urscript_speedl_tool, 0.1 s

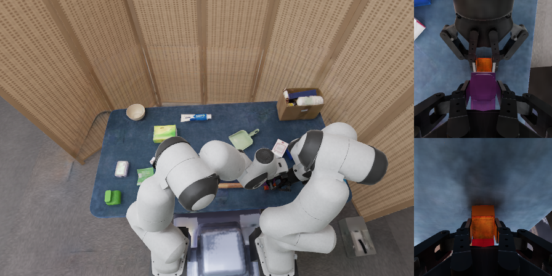R 329 1182 420, -64 76 -10, 15 0 -99, 30. L 289 1106 413, 26 96 6, 16 2 -99, 38. Camera 1211, -2 86 52, 100 2 0

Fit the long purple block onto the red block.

speedl(in_tool([0.000, 0.000, 0.000, 0.00, 0.00, 0.00]), a=5) # right
rq_move(255) # right
speedl(in_tool([-0.001, 0.001, -0.017, -0.02, -0.01, -0.01]), a=5) # left
rq_move(75) # left
